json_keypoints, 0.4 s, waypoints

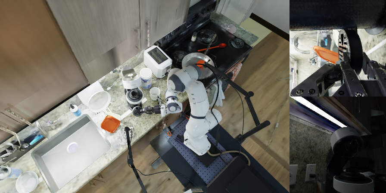R 435 181 71, 60 78 -17, -11 -13 -99, 26. Camera -83 552 1556, 37 -29 -89, -63 -77 -1
{"arm": {"points": [362.7, 87.4, 91.4, 437.5, 183.9, 93.4, 432.7, 177.9, 48.6]}}

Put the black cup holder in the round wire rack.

{"arm": {"points": [341.2, 94.6, 93.3, 414.6, 189.4, 82.7, 412.5, 186.8, 62.9]}}
